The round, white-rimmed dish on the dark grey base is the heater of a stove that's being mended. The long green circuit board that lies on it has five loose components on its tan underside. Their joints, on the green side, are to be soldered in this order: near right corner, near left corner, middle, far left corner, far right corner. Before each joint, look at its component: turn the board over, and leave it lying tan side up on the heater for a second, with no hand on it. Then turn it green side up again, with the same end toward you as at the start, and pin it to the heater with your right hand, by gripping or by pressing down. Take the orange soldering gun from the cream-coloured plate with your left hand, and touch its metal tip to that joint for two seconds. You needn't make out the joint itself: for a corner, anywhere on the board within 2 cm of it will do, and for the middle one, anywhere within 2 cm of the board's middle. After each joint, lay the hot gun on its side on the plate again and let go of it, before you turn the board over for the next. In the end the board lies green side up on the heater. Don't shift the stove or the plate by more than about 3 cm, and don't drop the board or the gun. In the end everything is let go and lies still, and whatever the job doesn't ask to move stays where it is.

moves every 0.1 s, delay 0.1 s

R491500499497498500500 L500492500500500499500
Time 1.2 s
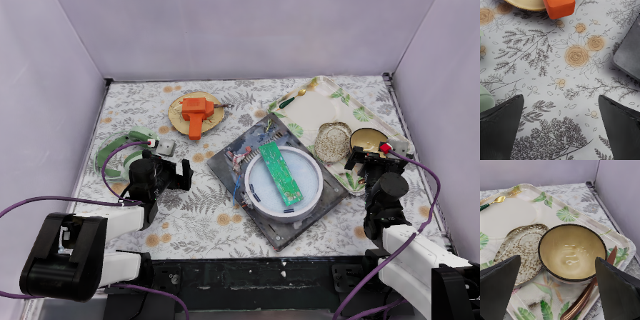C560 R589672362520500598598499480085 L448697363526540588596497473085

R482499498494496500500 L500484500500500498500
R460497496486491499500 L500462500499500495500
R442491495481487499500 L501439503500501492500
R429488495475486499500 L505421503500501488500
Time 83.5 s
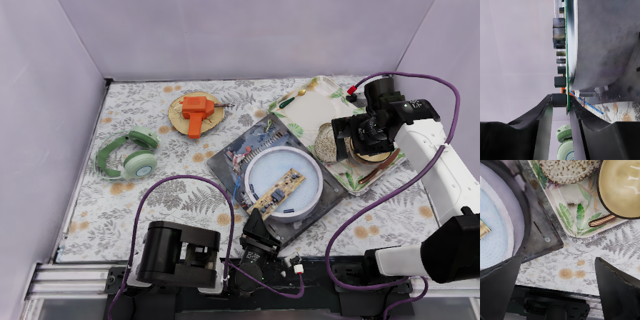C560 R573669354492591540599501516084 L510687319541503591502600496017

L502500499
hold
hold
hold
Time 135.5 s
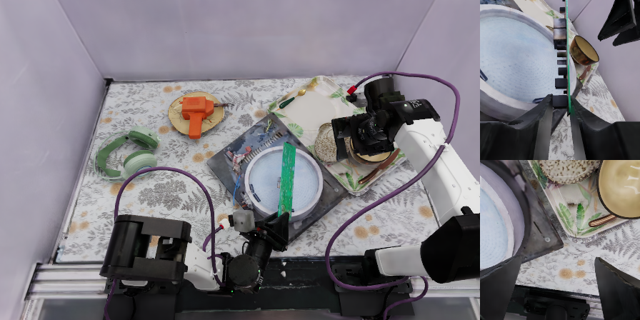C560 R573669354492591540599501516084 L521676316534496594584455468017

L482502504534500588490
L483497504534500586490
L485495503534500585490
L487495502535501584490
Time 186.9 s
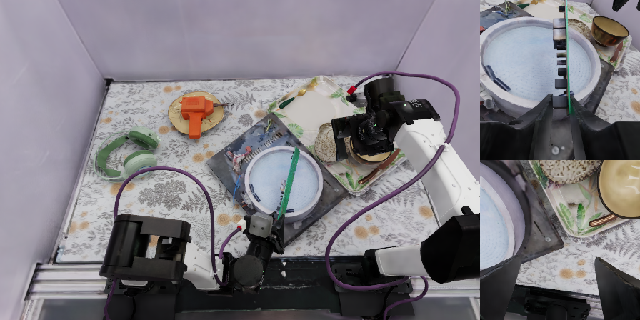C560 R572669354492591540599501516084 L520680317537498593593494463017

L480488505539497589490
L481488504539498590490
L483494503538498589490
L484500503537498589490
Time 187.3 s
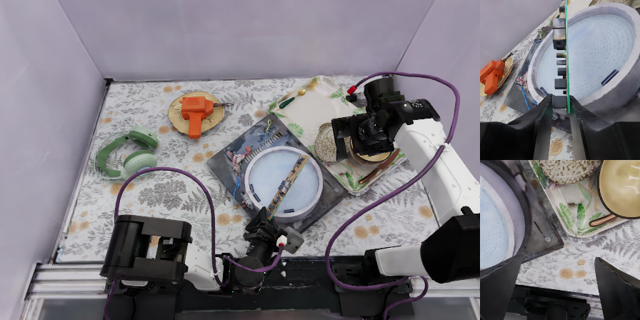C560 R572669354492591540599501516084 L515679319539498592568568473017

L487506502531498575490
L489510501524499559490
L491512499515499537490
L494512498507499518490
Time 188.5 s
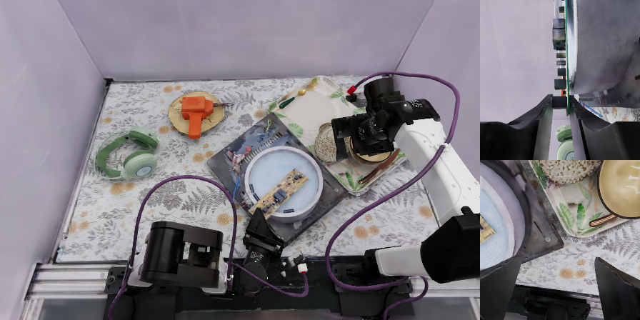C560 R572669354492591540599501516084 L511687320540502592502600496017

L498501498
L498500498
hold
hold
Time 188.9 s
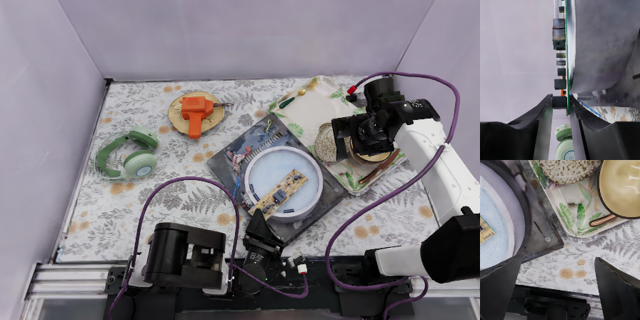C560 R572669354492591540599501516084 L511688319539502592503600497017

hold
hold
hold
hold
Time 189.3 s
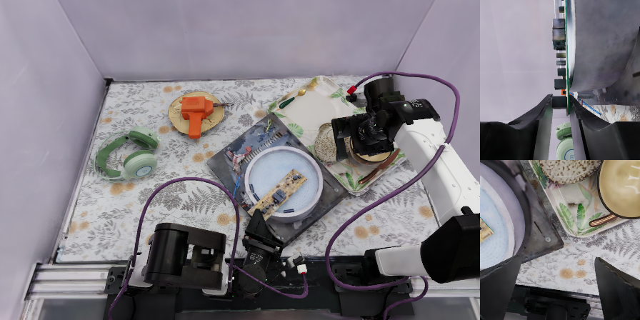C560 R572669354492591540599501516084 L511688319539502592503600497017

hold
L501500500499500500536
L501500500499500500536
L501500500499500500532
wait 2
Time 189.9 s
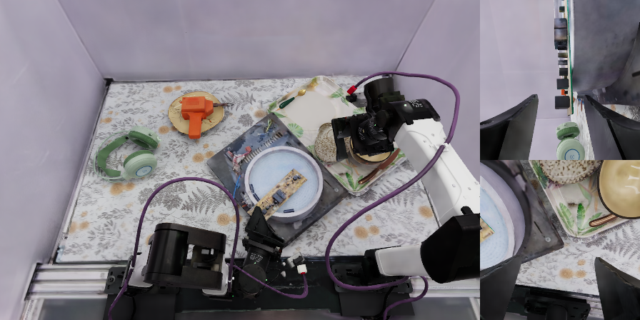C560 R572669354492591540599501516084 L511688319539502592502600497052

L501498500
L501497500
L501496500
L501497500
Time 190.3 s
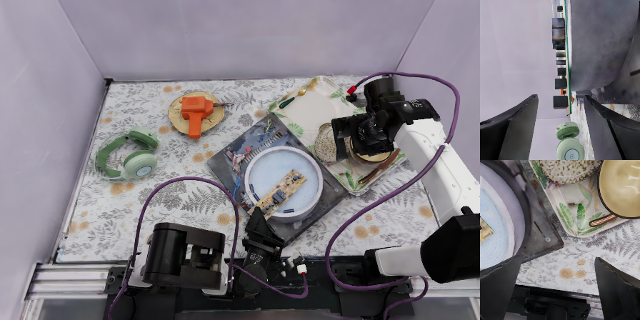C560 R572669354492591540599501516084 L511688319539503592502600496052

L499499497
L498500494
L494500488
L491500484501500500500
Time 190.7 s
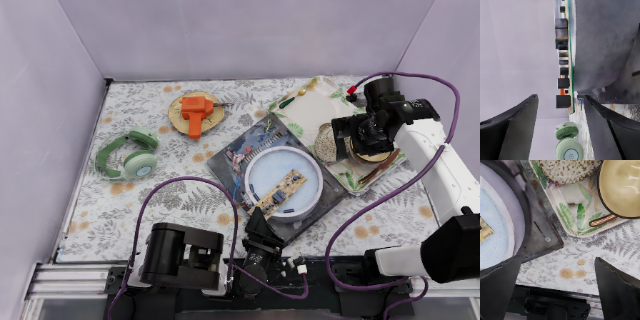C560 R572669354492591540599501516084 L511688318539502592503600496052

L488500484
L486501485
L487500490
L489499493
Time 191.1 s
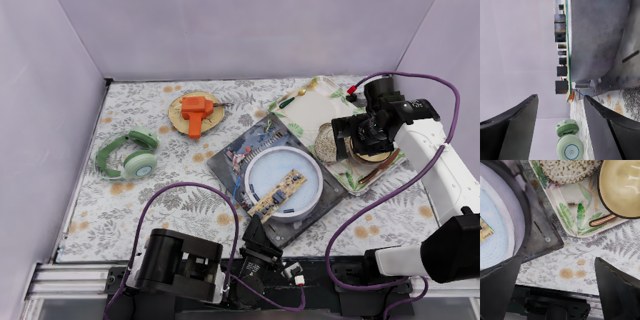C560 R572669354492591540599501516084 L509688313541502591502600497052

L492499498
L494499500
L495500500
L496501500
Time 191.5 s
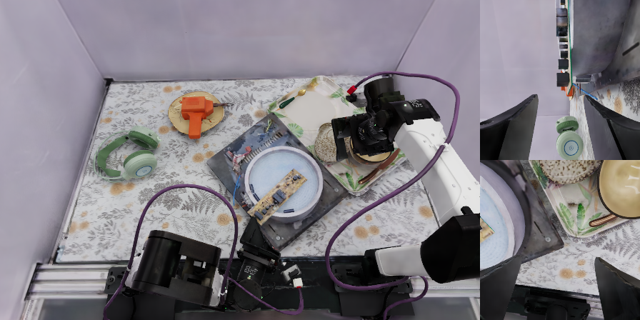C560 R572669354492591540599501516084 L508687312540502592503600497052

L496501500
L497501500
L498500500
hold
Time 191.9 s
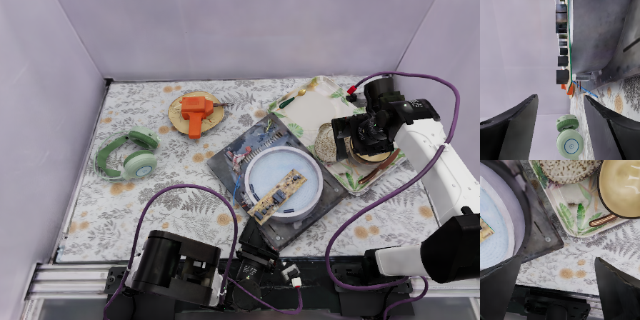C560 R572669354492591540599501516084 L507688312539502592503600497052

hold
hold
hold
hold
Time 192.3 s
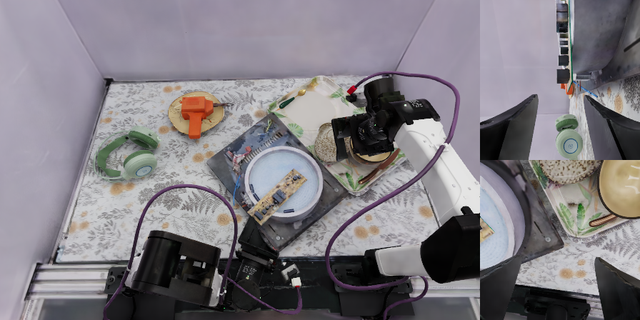C560 R572669354492591540599501516084 L507687312539501592504600497052

L502501503
L504501506
L507502512500502501500
L511503517500504502500
L513504520500505503500
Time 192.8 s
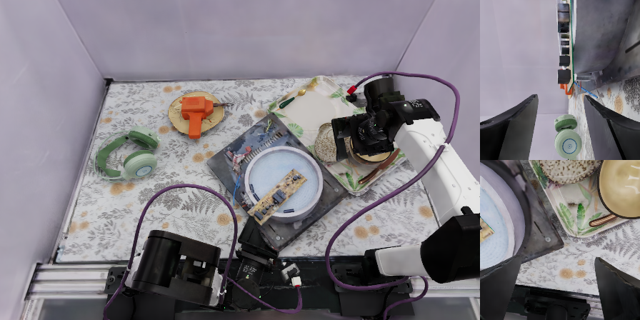C560 R572669354492591540599501516084 L507687314539501592506600496052

L514504519500506503500
L513505513500506504500
L512505509500506504500
L510505506500504504500
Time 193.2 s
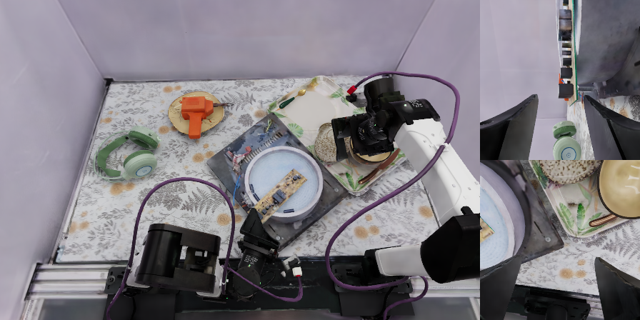C560 R572669354492591540599501516084 L509687318541502591506600495052

L508505504500503504500
L506504503501502504500
L505504503501502504500
L505504503501502504500
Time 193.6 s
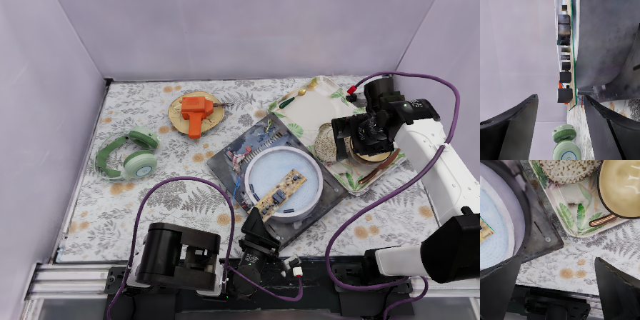C560 R572669354492591540599501516084 L509687318542502591505600495052

L505504503501502504500
L504504503501501503500
L504504502
L503502501
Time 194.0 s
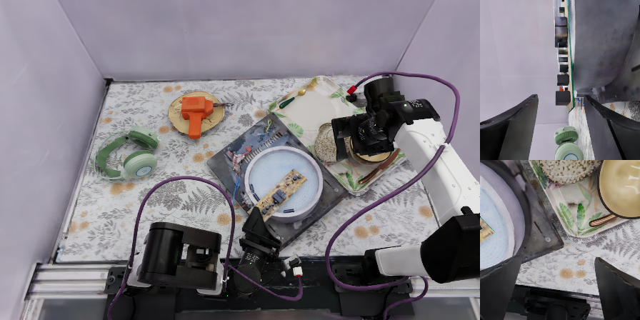C560 R572669354492591540599501516084 L510689319543503590502600496052

L503499500
L502497500
L501497500
hold
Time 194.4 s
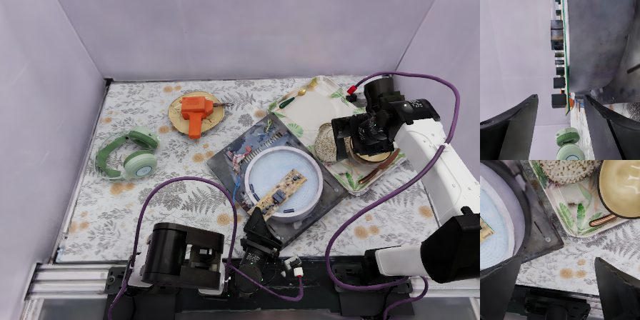C560 R572669354492591540599501516084 L511689319544503590502600496052

hold
hold
hold
L500500500499500500460
L500500500499500500460
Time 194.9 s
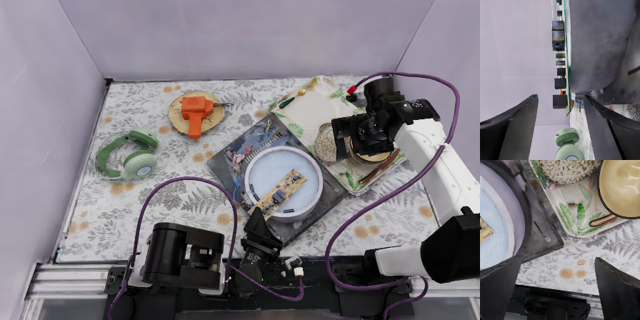C560 R572669354492591540599501516084 L511689319544503590502600496042

L500500500499500500460
L500500500499500500483
L500500500499500500483
L499500500499500499483
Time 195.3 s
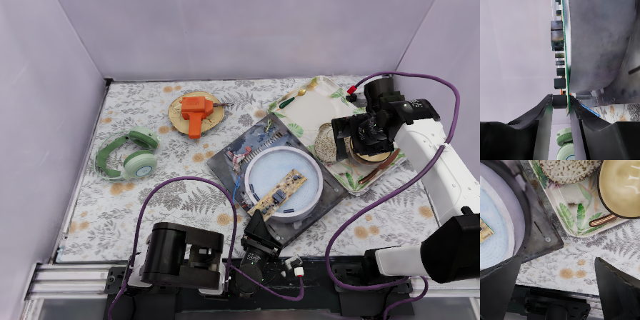C560 R572669354492591540599501516084 L511688319543503590501600496017

hold
hold
L499494500501500499490
L499488500
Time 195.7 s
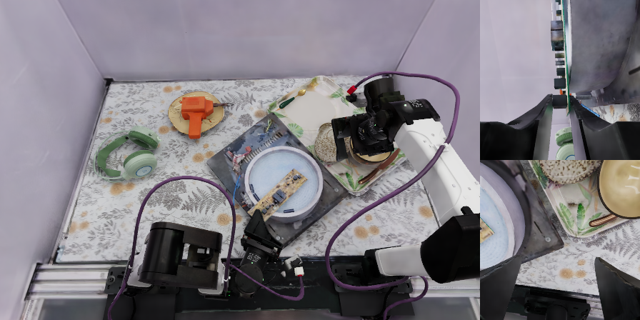C560 R572669354492591540599501516084 L511688319543503590502600495017

L501477500500500491490
L503468499498500483490
L507468498489499464490
L511473496481498448490
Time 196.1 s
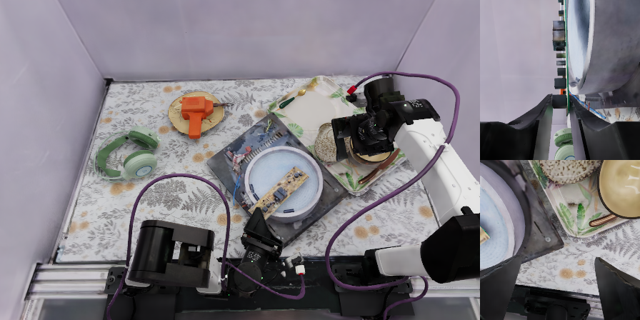C560 R572669354492591540599501516084 L511682319544500590514599493017

L516482495474498434490
L518490494470498426490
L517497494467498422490
L517499494466498420490
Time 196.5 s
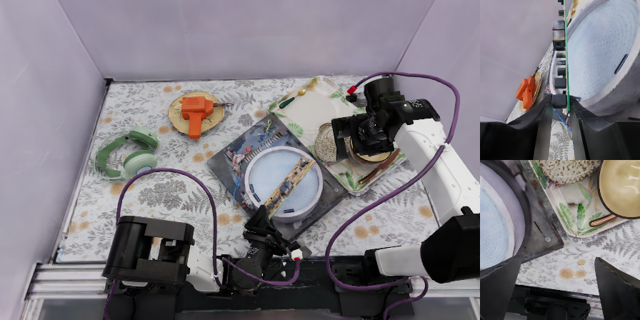C560 R572669354492591540599501516084 L516678318542497591568567471017

L518496494465498417490
L519494494465497415490
L519494494466497414490
L519493494466497414490
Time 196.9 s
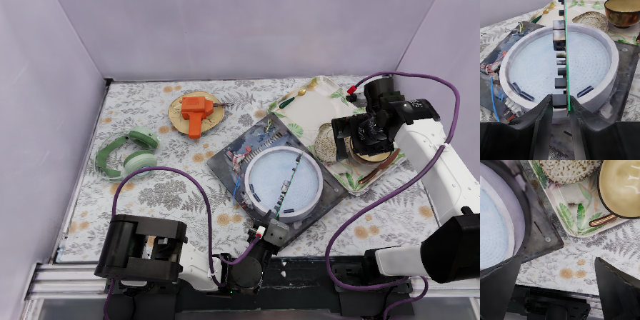C560 R572669354492591540599501516084 L520678316538498592592491462017

L519493495467498413490
L519496495467498413490
L518504496468498416490
L517507496469498418490
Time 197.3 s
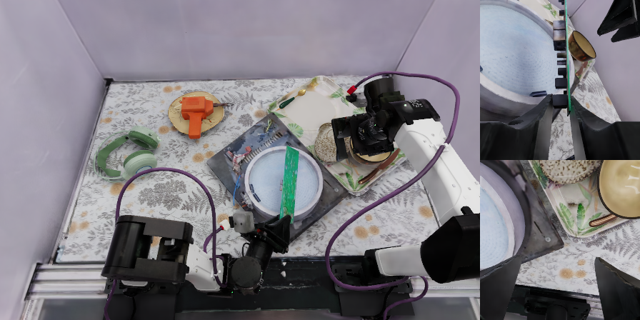C560 R572669354492591540599501516084 L525678315535499594556420478017

L514509497474497431490
L509511497479497445490
L504513498485498464490
L500515499490498479490
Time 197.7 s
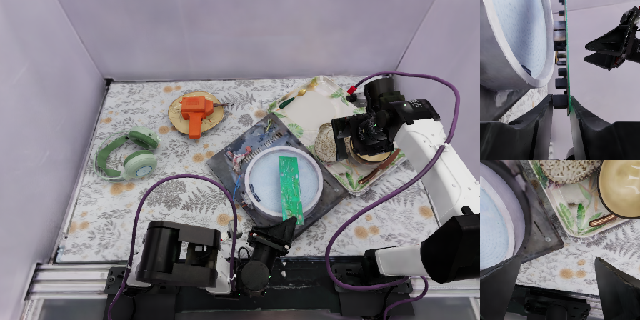C560 R572669354492591540599501516084 L529683314533502594503400501017

L499515499494498489490
L499516499497498497490
L499514499
L499511499
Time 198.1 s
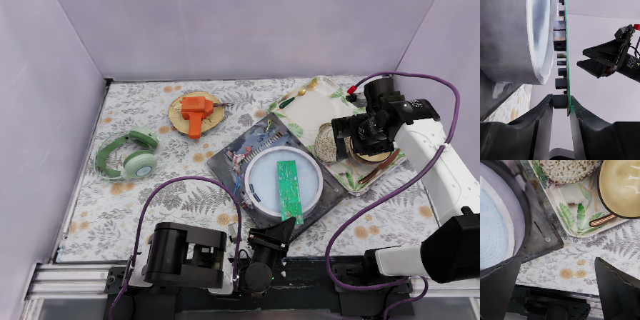C560 R572669354492591540599501516084 L529685314533504594492401507017

L499509499501499503490
L499508499501499503490
L500507498501499503490
L500503498
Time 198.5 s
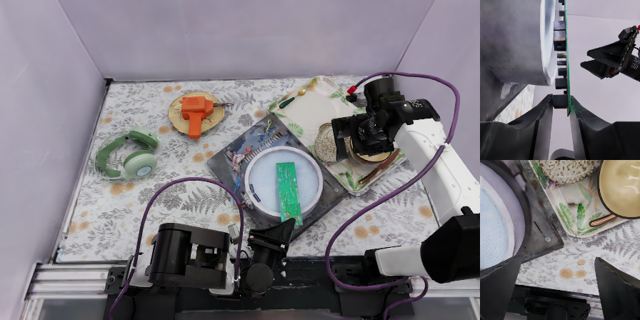C560 R572669354492591540599501516084 L529687315532504595493401507017

hold
hold
hold
hold
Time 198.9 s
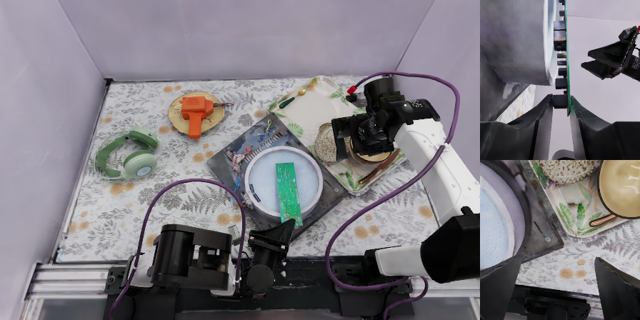C560 R572669354492591540599501516084 L529687314531504595493400506017

hold
hold
L500499500500500500540
L500499500500500500540
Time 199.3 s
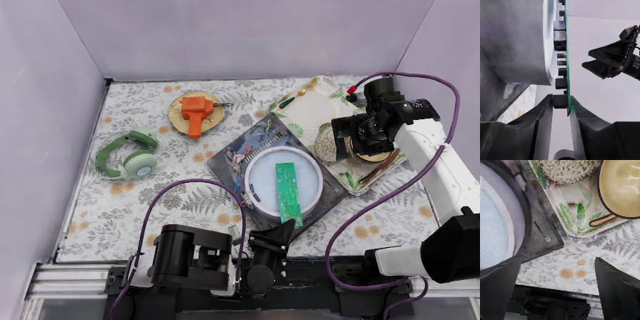C560 R572669354492591540599501516084 L529687314531504595494400506018

L500500500500500500540
L500500500500500500527
L500501500500500501523
L500501500500500501516
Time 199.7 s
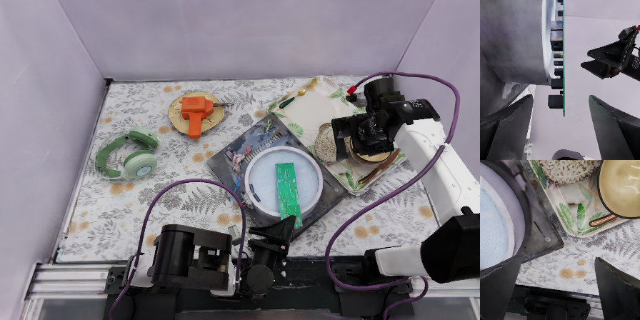C560 R572669354492591540599501516084 L529687314531503595493400506078

hold
hold
hold
hold
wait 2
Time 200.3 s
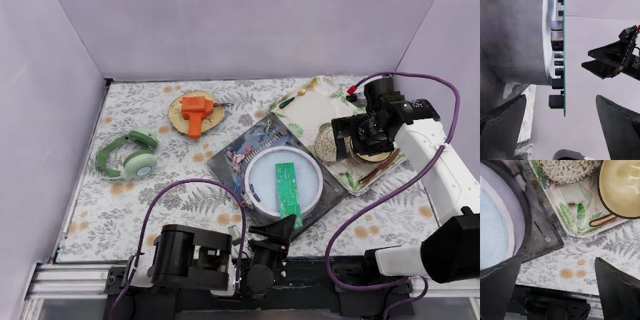C560 R572669354492591540599501516084 L529687314531504595494400506079

L500499497
L500499493500501499500
L501499487
L501498483500502499500
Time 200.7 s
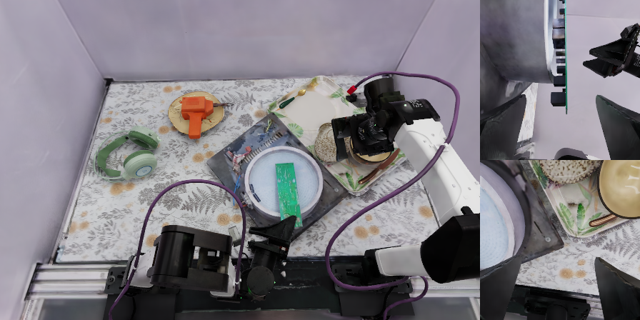C560 R572669354492591540599501516084 L529688312532504595495400506079

L500498483
L499498484500501499500
L498498490
L498498494
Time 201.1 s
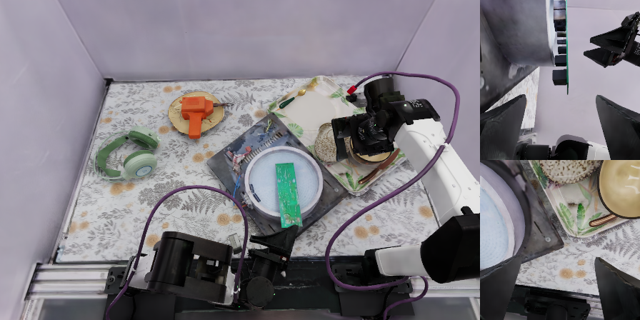C560 R572669354492591540599501516084 L529688306535504594496400505079

L493485496
L489472497
L477449501500500501500
L466433507500500503500
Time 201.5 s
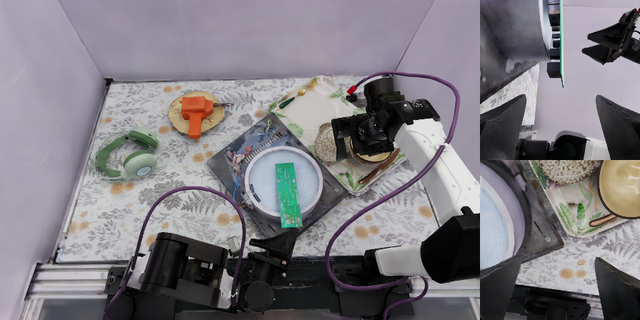C560 R572669354492591540599501516084 L528682305535503594495400505079

L453447530501500514500
L449471549501500525500
R495501497501500500500 L448503566502501538500
R491501493502501500500 L451522570502504547500
